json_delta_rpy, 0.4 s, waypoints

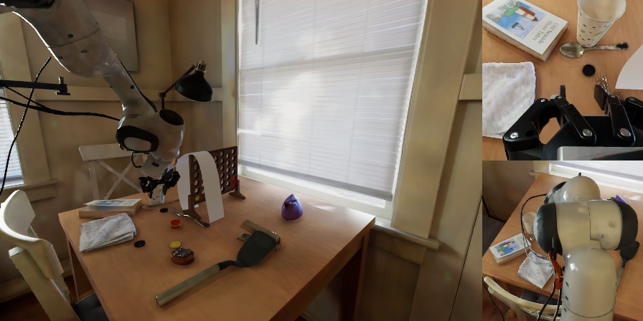R 552 290 111, 8 56 -83, 99 -14 0, 48. Camera 184 -509 429, 69 69 -23, 70 -71 0

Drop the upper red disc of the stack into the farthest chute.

{"arm": {"position": {"x": 12.2, "y": -110.1, "z": -37.5}, "rotation": {"roll": 17.2, "pitch": -2.7, "yaw": -2.7}}}
